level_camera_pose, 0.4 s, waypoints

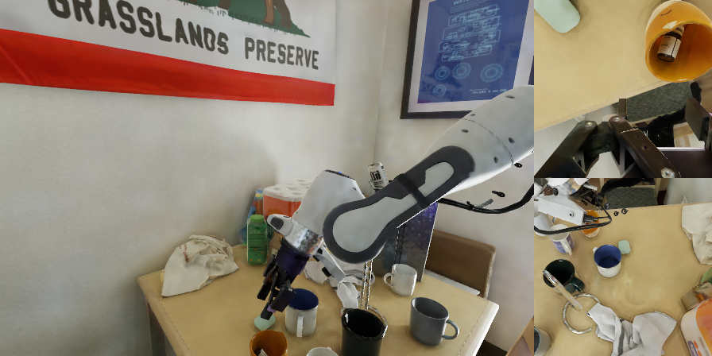R 0 409 521, -45 89 -5, 16 3 -99, 58. Camera 573, 0 21 98, 100 -2 0
R500602380455589495516503401058

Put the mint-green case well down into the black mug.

R496605392481598501540509409068
